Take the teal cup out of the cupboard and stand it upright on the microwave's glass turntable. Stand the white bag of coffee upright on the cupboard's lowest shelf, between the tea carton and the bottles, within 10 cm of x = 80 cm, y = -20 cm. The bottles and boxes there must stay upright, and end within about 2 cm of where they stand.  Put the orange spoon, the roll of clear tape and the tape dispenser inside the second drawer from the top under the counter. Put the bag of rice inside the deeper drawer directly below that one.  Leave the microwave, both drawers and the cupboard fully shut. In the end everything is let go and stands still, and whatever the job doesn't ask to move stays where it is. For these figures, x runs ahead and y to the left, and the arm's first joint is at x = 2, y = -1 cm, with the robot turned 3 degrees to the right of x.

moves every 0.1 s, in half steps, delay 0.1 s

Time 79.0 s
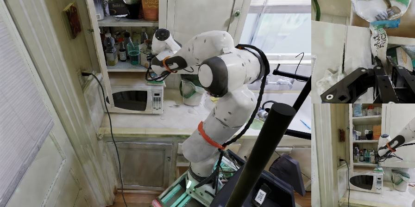C537 R499627525493574567401500490013e558564380

R497474443
R500460409496502499490
R506448384496504497490
R516460349491508493490
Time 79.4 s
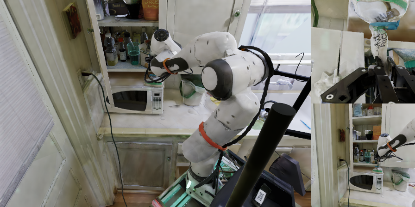C537 R497626519492575566401499490012e560564375

R522472323488510488490
R531512327481512481490
R535546340478510474490
R535586366475510468490
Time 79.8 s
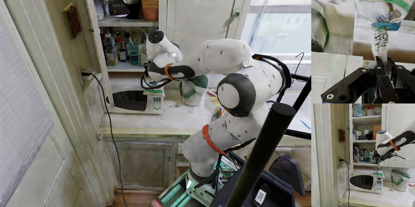C537 R499630492504581559400507496012e567566361

R534612386471508465490
R530626401470506461490
R526628409470502459490
R522628414473500455490e454486533
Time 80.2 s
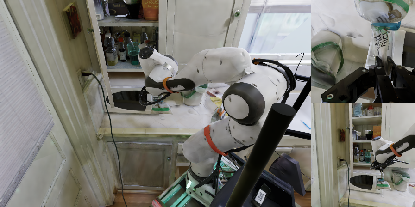C537 R504650476520586547403523498012e567567357

R519628418473496453490e442482546
R519634420475492452490
R522638425476488448490
R524640435480480446490
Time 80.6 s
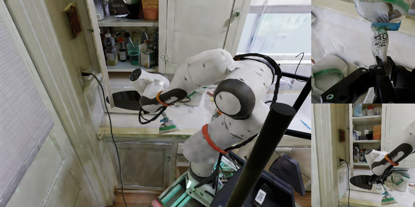C537 R508677459541585534412547490012e558565365

R523640443482474447490
R522644449484466449490
R520652452486462449490
R517662458485456455490
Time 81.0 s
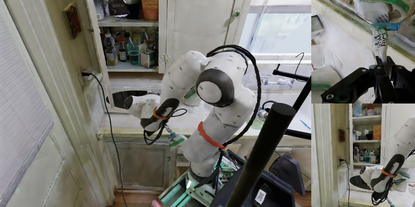C537 R514698449556575534427565477012e547564377

R512674461484452463490
R515684472480452471490
R520690479477452478490
R526694492476462486490
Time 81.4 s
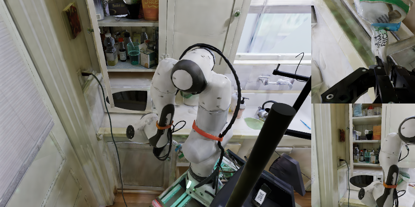C537 R521723440560567544449574456012e530570398

R532696503475472490490
R538694518479486495490
R544694529484496499490
R552696541489504502490
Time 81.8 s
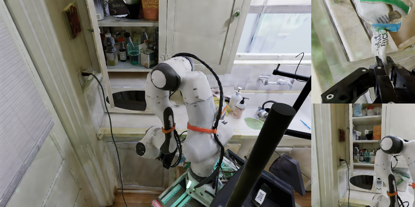C537 R528749435556571543458569441012e515587420

R561696548493510505490
R561682552495510503490
R560668556498508502490
R554654557500500502490
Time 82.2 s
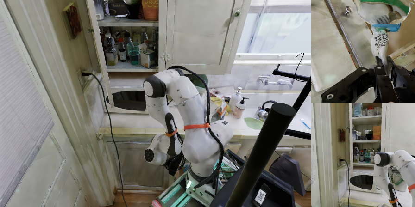C537 R540777437555575536453564439012e509613437

R548644556501494504490e489646545
R545646552501484506490e493646533
R545652550499476508490
R551656547496472510490
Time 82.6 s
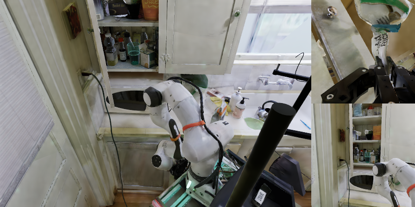C537 R547797438551578537453561436012e509634444

R558660542494470511490
R569660539492470511490
R577658538492468511490
R569646539493470507490
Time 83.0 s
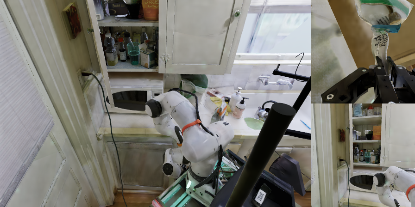C537 R555815437541582539458555428012e511651447

R560636542493470505490
R540614545497476504490e559602499
R523596548500480502490e549584496
R512570553502486500490
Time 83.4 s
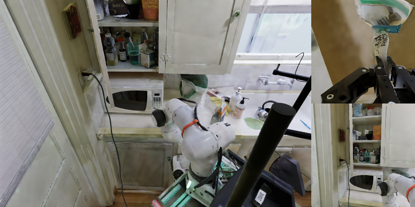C537 R563832435533586538464549421012e519668448

R505548556504488499490
R504534553504488499490
R507528544503490496490
R510524542503490496490
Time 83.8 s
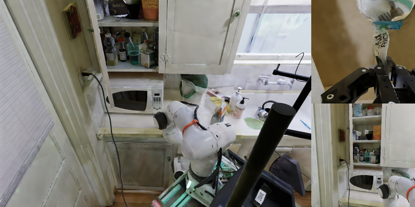C537 R563837437531586539464549421012e521673447

R510522540501490496490
R510522538501490496490
R510520538501490496490
R511518536503492496490
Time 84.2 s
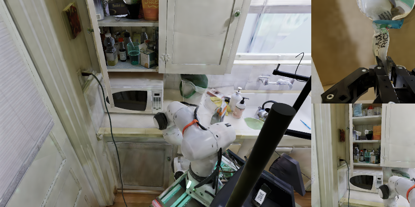C537 R563839438531586540466549420012e522674447

R507512532503496496490
R502504525
R498498516
R494494509
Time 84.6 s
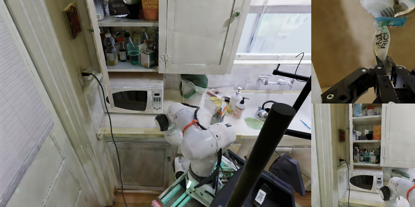C537 R565841441531586541468550419012e524676447

R495492505
R495492503
R496492501
R496492501
R496492501
R496492501
R496492501
R496492499
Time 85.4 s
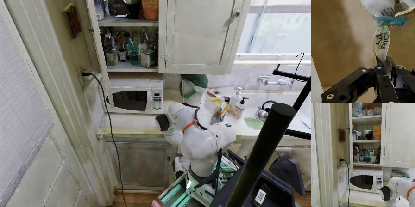C537 R565841442531586541468550420012e524676447

R498492498
R499494496
R501494496
R502496498
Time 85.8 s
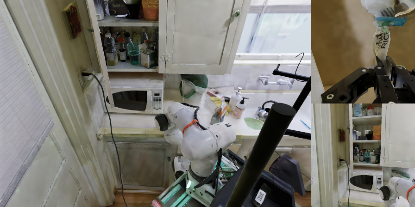C537 R564841442531586541468550420012e523676447

R502496500
R502498500
hold
hold
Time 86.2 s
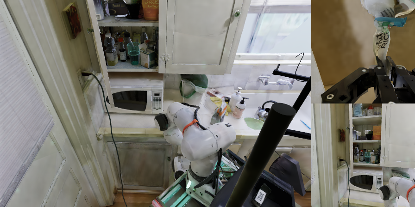C537 R564840441532586541468550420012e523675447

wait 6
R502502502500500500533
R502502502500500500533
R502502502500500500532
R502502500500500502522
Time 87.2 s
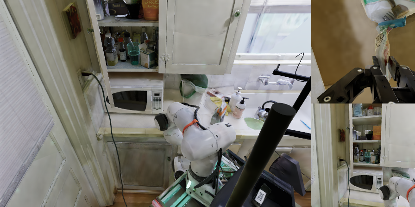C537 R564840442532585541468550420031e523675447

R502502500500500502513
hold
hold
hold
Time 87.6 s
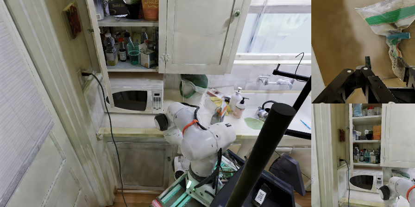C537 R565840442532585541468551420044e523675447

hold
hold
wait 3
R492488499498500498500
R488476498497500493500
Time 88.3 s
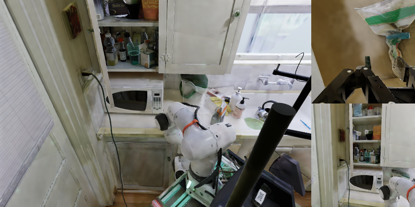C537 R565840442531586541468550420044e523674448

R475442492492502485500
R462412486487504478500
R446400467478502470475e435400500
R433396451470500469475e428398493
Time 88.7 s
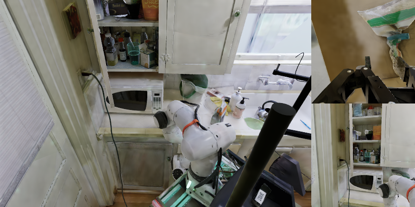C537 R562833441538584537469550419041e520669448

R430414420459500467479
R433430396450500468488
R437450383448500470500
R440464379446500471500
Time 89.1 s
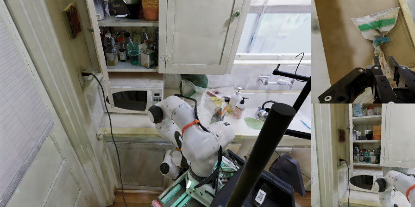C537 R553823429552583520475537411019e512660447

R447480374445502477500
R452492371444506481500
R464518381449508488500
R475544391455512491500
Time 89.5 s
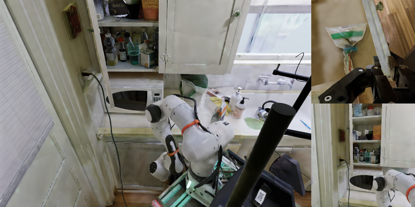C537 R546820413561579501476519405019e510659445

R490568422469508493500
R496588449479506495500e521596485
R499584478488500498500
R496576497494496499500
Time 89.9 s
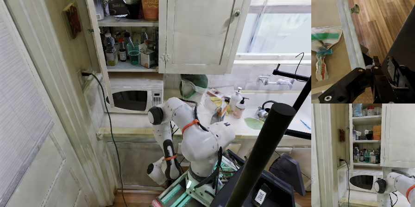C537 R545828403563577487473505404019e514666446

R497554518500492500500
R499536534502488500500
R501524557508480503500
R500520575512472504500e449500466
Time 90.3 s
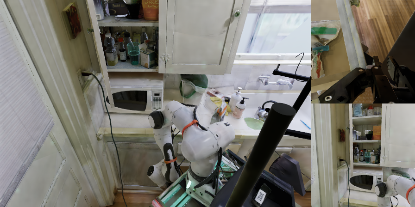C537 R545832404563577488475505403019e514671444

R502520604519464507500e436498456
R500518626525458508500
R496516643535458512500
R493512649538458514500
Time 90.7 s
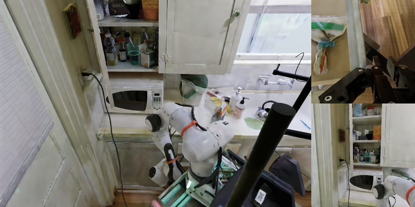C537 R547834413561579501489510401019e509671441

R489512648544464519500
R487512644547468524500
R486512640550472528500
R487514636552474530500
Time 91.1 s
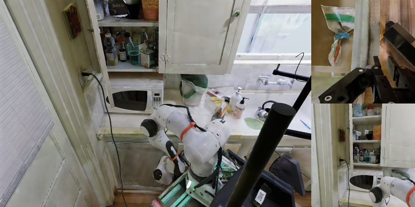C537 R548835432552581527504530405019e502671435

R486514625550480528500e495526483
R488514617546486528500e509526495
R487514597535494524500
R488512579525498520500
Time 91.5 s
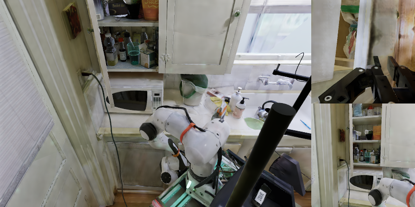C537 R548836447537578550507551414019e500673433

R490512563520500515500
R490510553516500513500
R491510543513498508500e522510516
R490510535509498506500e524508516
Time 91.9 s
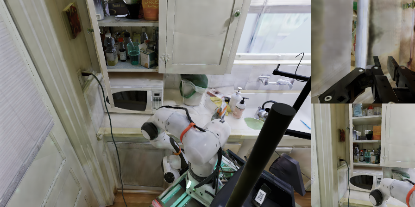C537 R548836455532576556502559419019e502674434

R492510527507498505500
R491508521506500503500
R491508519
R489506519
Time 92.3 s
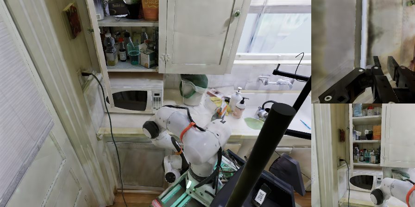C537 R548836456530576557501560420019e505674436

R489506519
R489506519
R489506519
R491504519
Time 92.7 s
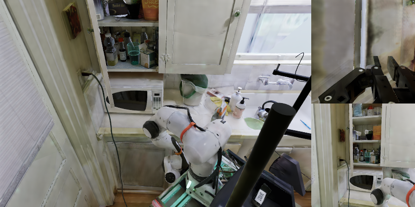C537 R548837456530576558501560420019e505674436

R493502519
R493502517
R493502517
R493502517
R493502517
R493502517
R493502517
R493502517
R493502517
R489492502
R488482488
R478454460502498498500
R472426431499496494500
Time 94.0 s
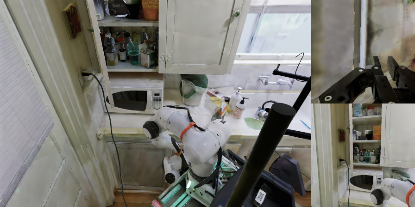C537 R547837456529575559501561421019e504674436

R463380411492496487531e439388488
R457340400487494480531e428348481
R454306410482490471527
R454284420479488466518
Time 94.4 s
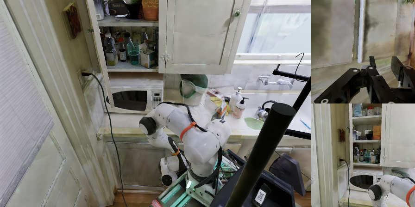C537 R541826448531575558504560420036e499664435

R453274438481482465509
R452272446481476465500
R450282458485468465500
R450290468487464468500
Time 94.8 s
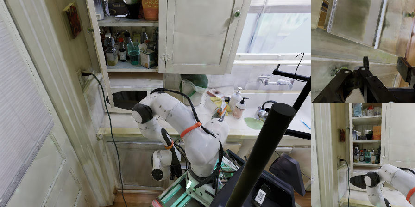C537 R531799444536573558521554419049e492638430

R447294475489458468500
R444294481491454468500
R444292485493452468500
R443288489497450469500
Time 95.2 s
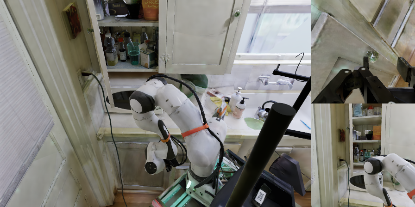C537 R520774445533570564546547424049e493612420

R445288499499450467500
R448290506499450467500
R454302519501450468500
R461312530503452468500
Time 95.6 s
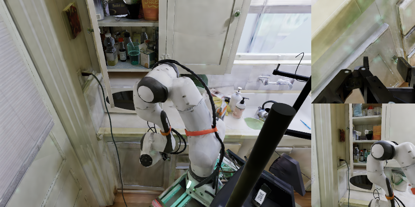C537 R508747450526564572570539440049e504588408

R465320543505452466500
R464324551505452466500
R461336567508452465514
R459346579510450465514
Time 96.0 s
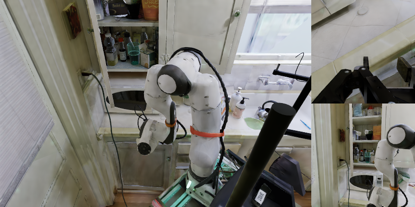C537 R500721462518556581587529461051e522573398

R460362597514452464511
R461376607516454462500
R459396603516458464500
R456412596515462466500
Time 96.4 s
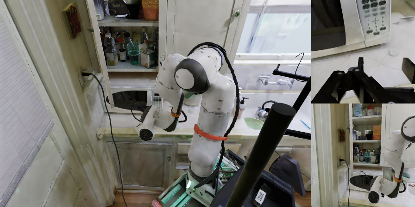C537 R494699481508545589598515484064e536567393

R461440569510468473500
R465462545505474481500
R474488512498482488500
R479504491493488493500
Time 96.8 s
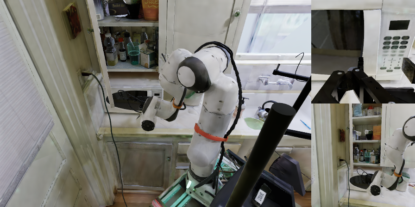C537 R490686496501534594600502499064e540566393

R483516479491492494500
R486520475490492496500
R486520473490494498500
R486520473490494498500
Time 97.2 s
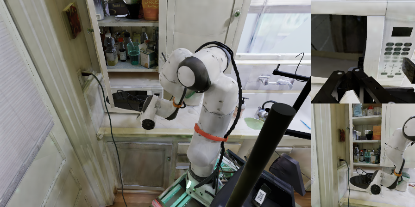C537 R489686497500533594600501500064e540566393

R488518476490494498500
R489514480492496499500
R494508485
R500502490
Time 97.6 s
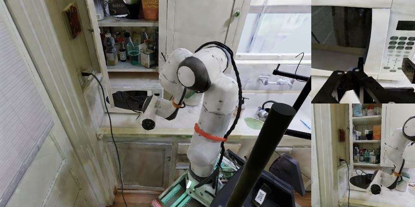C537 R488688495498537593600500502064e540566393

R503500494
R504498499
R504496499
R504496501
R504496499
R504498499
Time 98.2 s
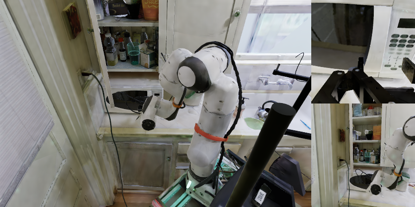C537 R487688494498537593600500503064e540566393

hold
hold
hold
hold
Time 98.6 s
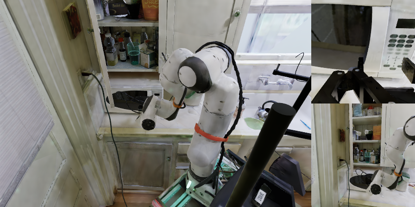C537 R488688494498538593600500502064e540566393

hold
R498502510502500500500
R499504518
R498510538508502501500
R495514558512502502500
R492520576514502500500
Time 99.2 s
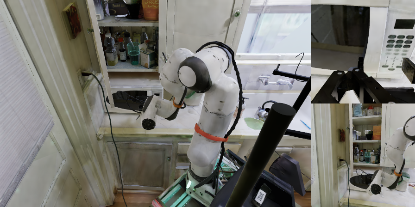C537 R489688495499537593600500501064e540566394

R488528589514500500500
R487532583512500502500
R486532575510498504500
R487526559508498503500
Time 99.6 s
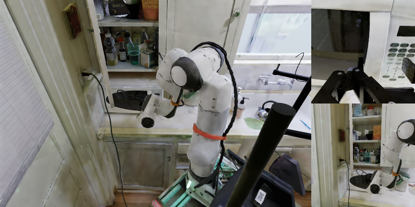C537 R489689503501534594600498499064e535568398

R487520546508498503500
R488516535505496505500
R490512527505496505500
R491512521505496505460
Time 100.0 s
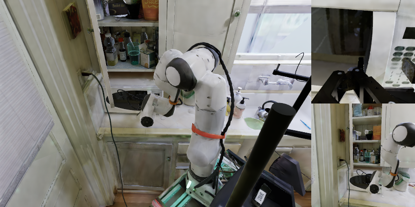C537 R489691507502533594600498499064e531570401

R491510519505496505460
R491510519505496505460
R491510519505496505460
R497512518504500503460
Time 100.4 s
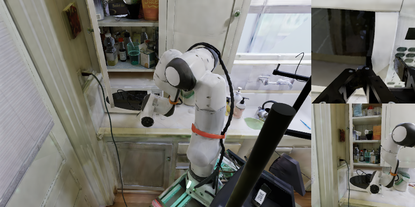C537 R487691508500533595600499501037e531570401

R505512519504502503466
R505512519504502503466
R505512519504502503466
R505512519
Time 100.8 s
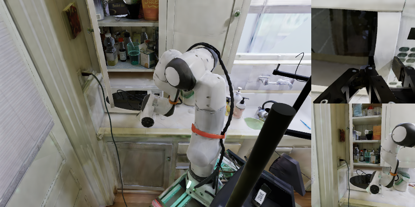C537 R487691508499532595600499501033e531570401

R503512519
R505512519
R503512519
R504512515
R504512511504504503490
R502512500504508503490
R500512488504512503490
R497510467504520501490
R492510448504524501490
R484510421504532499490
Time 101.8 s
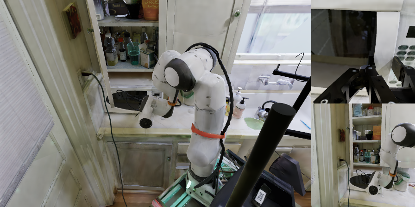C537 R487691505505531595600501495033e529571401

R477510399505536497490
R464510379505540495490
R456510370505542495490
R444510368505544493490
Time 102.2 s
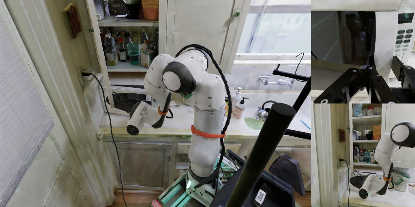C537 R484691493520529594598502478033e525572398

R436510368505546493490
R430510378505546493490
R427512387504546490490
R425512399504544490490
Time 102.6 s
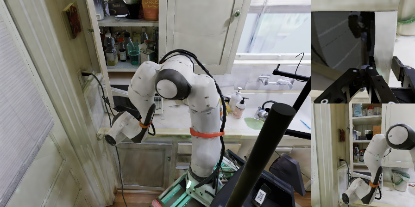C537 R475691474541526587590503457032e514576394

R424512405502544490490
R435512425502536490490
R446512443499528492490
R467512466499518492490
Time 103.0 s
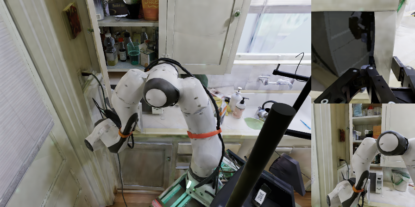C537 R466691461557524579581503441032e503583393

R479512480497512493490
R488512488497508493490
R491512493495506495490
R491512493495504495490
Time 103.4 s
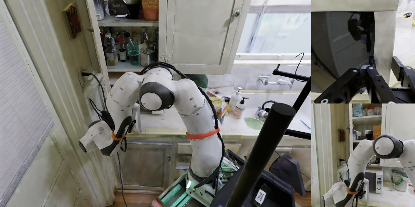C537 R464691458561522576578503437032e499587393

R491512493495504495490
R493512493495502495475
R497508491497502495485
R504502490496502497492
